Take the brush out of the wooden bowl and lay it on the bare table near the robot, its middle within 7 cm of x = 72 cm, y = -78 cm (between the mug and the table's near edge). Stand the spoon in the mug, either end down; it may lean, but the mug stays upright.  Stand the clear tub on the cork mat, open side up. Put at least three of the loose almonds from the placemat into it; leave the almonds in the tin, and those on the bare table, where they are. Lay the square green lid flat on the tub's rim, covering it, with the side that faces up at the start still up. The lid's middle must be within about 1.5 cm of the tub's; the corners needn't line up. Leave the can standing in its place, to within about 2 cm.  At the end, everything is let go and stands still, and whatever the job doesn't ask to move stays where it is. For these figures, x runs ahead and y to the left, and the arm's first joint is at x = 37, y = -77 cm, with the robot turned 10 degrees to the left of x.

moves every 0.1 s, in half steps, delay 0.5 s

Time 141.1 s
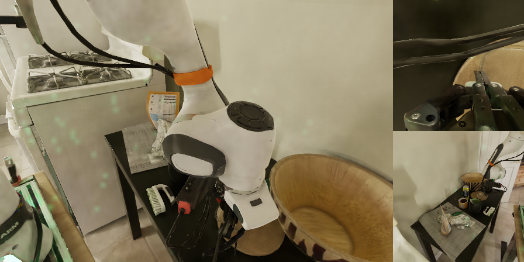C532 R527621328506599514544485589003e451468316

R527502502503496497497
R527502502503496497497
R525498503503496497497
R525494503503496497497
R525496503503496497497
R525496503503494497497
R525498503503494497497
R525498503503496497497
R525498503503496497497
R525498503503496497497
R525498503503494497497
R522500502503496497497
R517500500
R509500501
R504498500
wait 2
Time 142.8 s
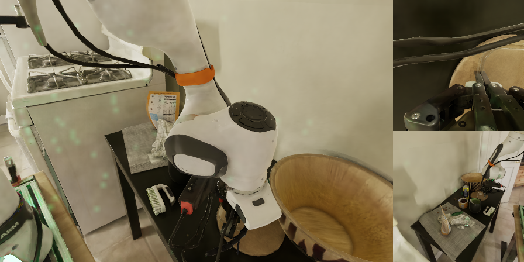C532 R529621328507599515543484589003e451469316

hold
R500498500500500500523
R500498500500500500523
R500498500500500500521
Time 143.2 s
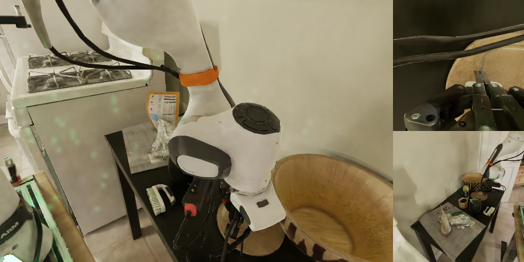C532 R530621328507599515542483589003e452469316

R500496500500500500511
R500496500
R500496500
R498496501
R498496501
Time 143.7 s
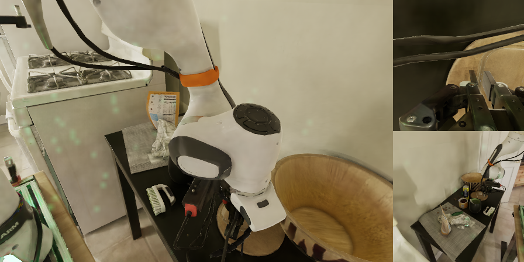C532 R530622328507599515542483589025e453469316

R498496501
R498496501
R498496501
R498496501
R497472497
R495446493
R490414519497488499500
R483392544496476500500
R478390578491464499500
R473398604488458498500
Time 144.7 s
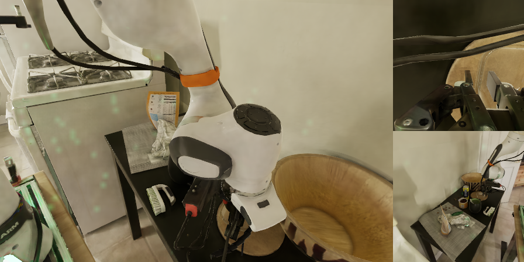C532 R531621328507599515542483589026e452469316

R472410615488454498500
R473420619487452499500
R481436607487456501500
R489446595489462500500
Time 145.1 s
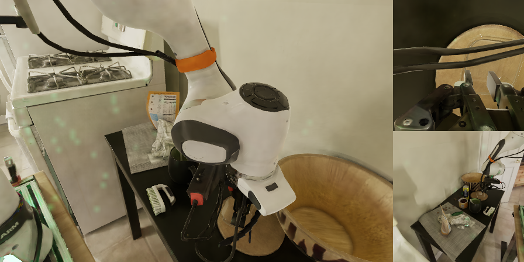C532 R533609333508598516532482593026e445465316

R495458582489466500500
R496466580489468500500
R497472581489466500500
R497474581489466500500
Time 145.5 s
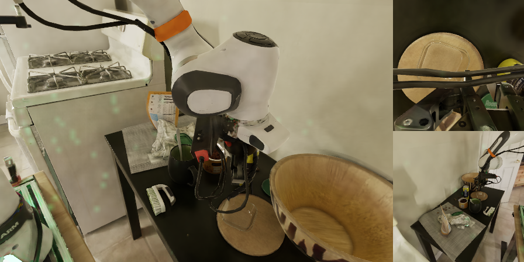C532 R530596352507599514506486599026e436461318

R498482585489464500500
R501488588487462501500
R505496580487466501500
R508504572490470502500
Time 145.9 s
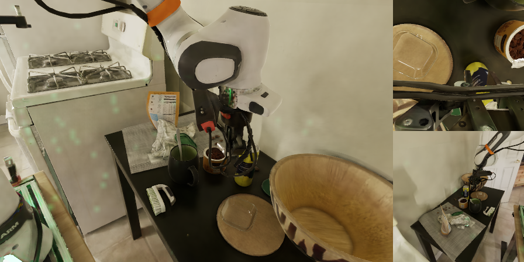C532 R529589366506599512489488599026e433460320

R509510563490472502500
R511514569490470502500
R508518579490466502500
R509518563490472502500
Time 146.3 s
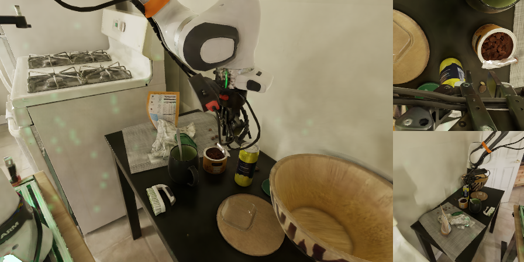C532 R527584380505599510472491596026e434461323

R508526568490470502500
R510534572489466500500
R510536572489466500500
R509550576489462500500
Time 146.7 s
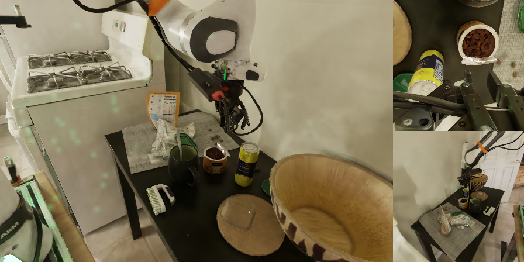C532 R527584390504599509459493591026e437463326

R509562576489460500500
R513564568489462500500
R513576564489464500509
R514582561489464500509
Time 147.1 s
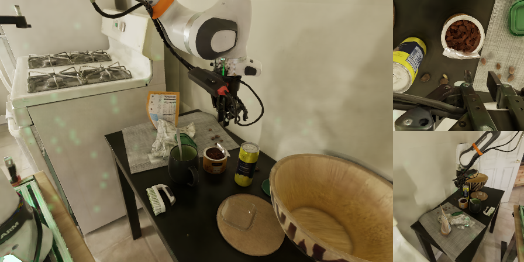C532 R527586401503600508446495584026e442466330

R513588559489462500507
R513594559489462500500
R513596557491462499500
R515596557491464499500
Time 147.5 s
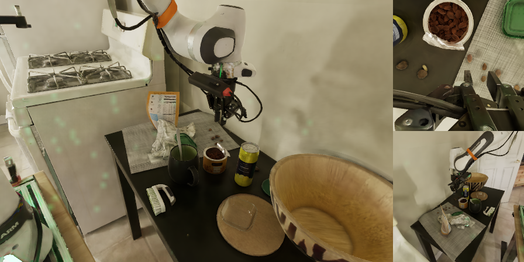C532 R526593412502600506431497573028e448472336

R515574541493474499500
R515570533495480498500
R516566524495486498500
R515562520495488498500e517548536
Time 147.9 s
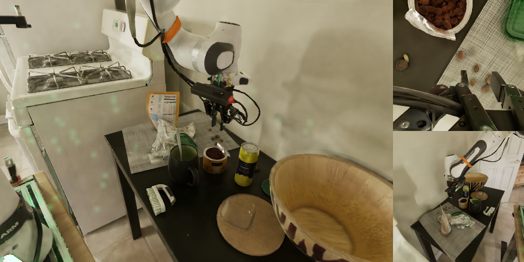C532 R526605419500600503420498559035e454479342

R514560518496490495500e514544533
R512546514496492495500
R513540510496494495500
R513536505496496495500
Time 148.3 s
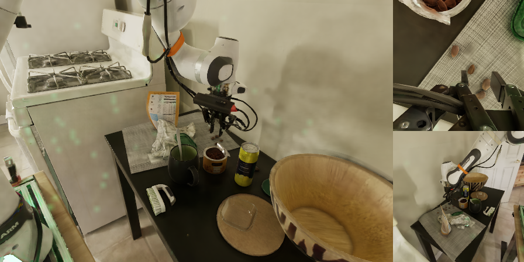C532 R526614424498600502414498551035e459486347

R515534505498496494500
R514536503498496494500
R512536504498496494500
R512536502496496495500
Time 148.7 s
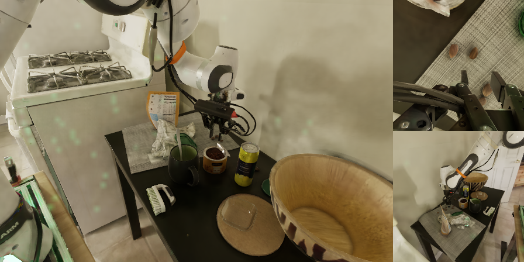C532 R526620426497600501412497548035e461491349

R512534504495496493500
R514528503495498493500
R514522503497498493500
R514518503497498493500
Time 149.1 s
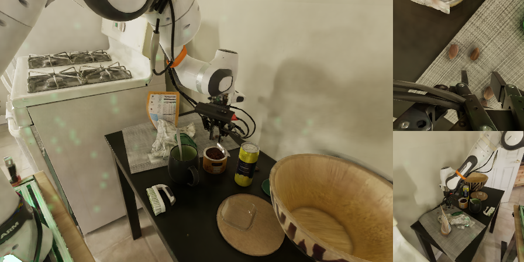C532 R526623426497600502412497548035e462492350

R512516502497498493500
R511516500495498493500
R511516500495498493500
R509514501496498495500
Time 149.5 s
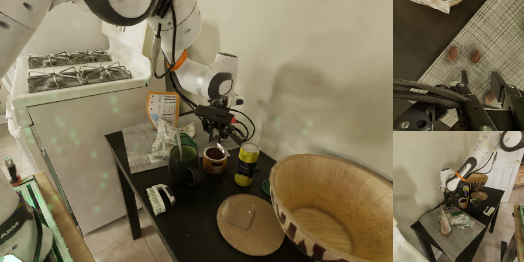C532 R526625426497600501412497548035e463494350

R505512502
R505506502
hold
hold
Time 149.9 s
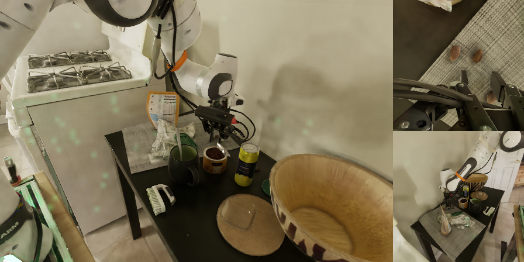C532 R527626426498600501412498547035e463494351

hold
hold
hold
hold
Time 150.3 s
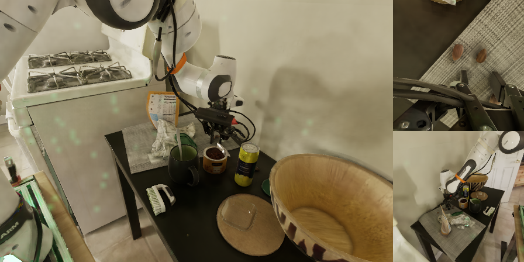C532 R528627426500600500411500546035e463495352

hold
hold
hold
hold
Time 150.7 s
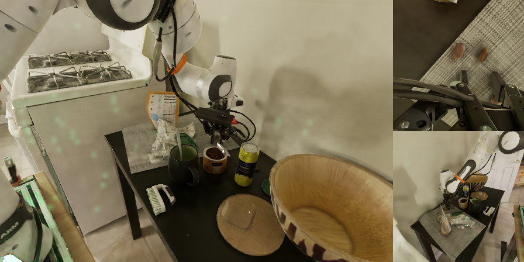C532 R528627426500600500412500547035e463495352

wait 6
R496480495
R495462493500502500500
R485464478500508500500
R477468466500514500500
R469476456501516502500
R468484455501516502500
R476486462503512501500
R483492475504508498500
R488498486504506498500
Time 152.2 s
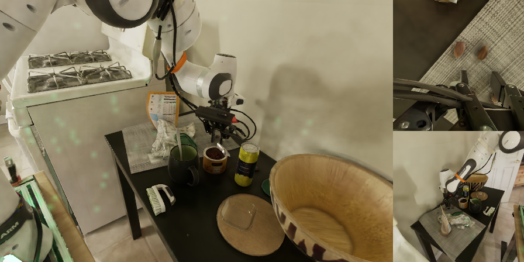C532 R528625426500600500413501549035e462494351

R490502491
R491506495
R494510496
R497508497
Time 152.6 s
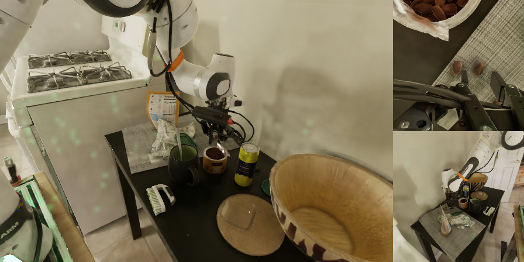C532 R525625421499600498416500554035e461491350

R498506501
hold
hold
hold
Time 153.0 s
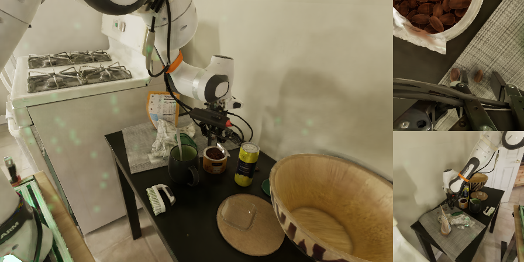C532 R524626420499600498416500555035e461491349

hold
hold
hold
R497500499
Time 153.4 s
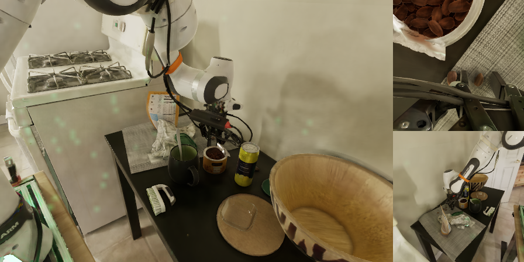C532 R524627419499600498416500555035e461491349

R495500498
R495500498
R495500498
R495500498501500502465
